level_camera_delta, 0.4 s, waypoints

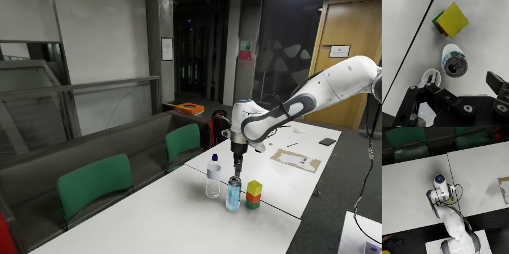R 220 537 826, 0 100 0, -15 0 -99, 88. Camera 748, 0 35 94, 100 -1 0

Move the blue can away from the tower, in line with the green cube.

R501579505500499500500
